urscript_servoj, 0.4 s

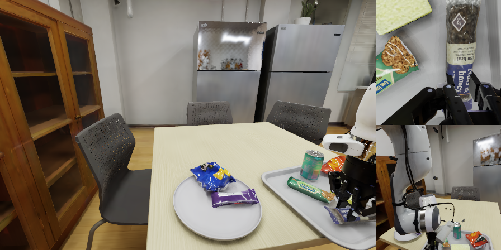R joints -40 28 9 -147 -47 174 -63, 377 -143 39, 0 0 -100, -97 24 0, 24. Camera 196 364 394, 90 -31 -32, -33 -95 0
servoj([-0.7005, 0.4927, 0.1643, -2.5740, -0.8218, 3.0289, -1.0963])
rq_move(186)

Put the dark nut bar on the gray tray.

servoj([-0.6608, 0.5406, 0.1303, -2.5325, -0.8423, 3.0420, -1.0727])
rq_move(254)
